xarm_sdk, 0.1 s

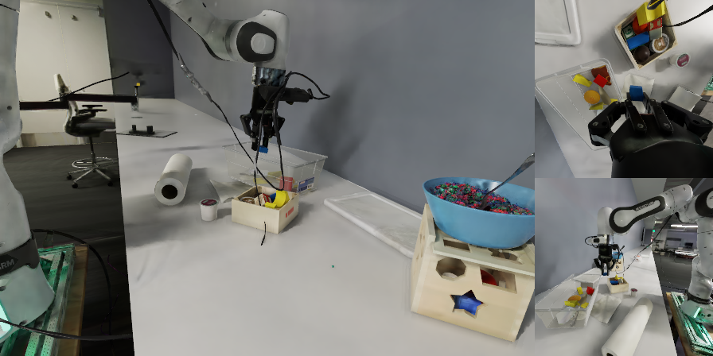R 582 170 165, -6 8 -99, -99 -8 6, 30. Camera 213 -620 362, 43 85 -32, 90 -44 4
arm.set_servo_cartesian([581.8, 169.8, 164.7, 176.7, 4.9, -85.5])
arm.set_gripper_position(293)

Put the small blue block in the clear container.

arm.set_servo_cartesian([620.4, 228.0, 162.1, 175.4, 2.8, -105.6])
arm.set_gripper_position(0)
